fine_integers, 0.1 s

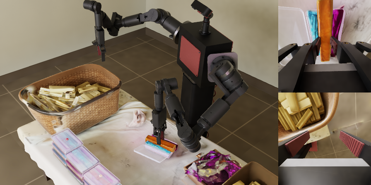R 441 -436 269, 0 1 -100, 1 -100 -1, 86. L 290 247 62, -4 7 -100, -80 -60 -1, 28. Camera 865 1472 1313, -28 -78 -56, -94 34 0
44096,-43630,26914,-31321,-225,30,8560,28987,24717,6155,-27741,13770,1095,2848

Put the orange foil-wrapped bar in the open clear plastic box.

44073,-43621,26887,-31310,-246,27,8560,28725,25067,5285,-28037,13907,249,1867
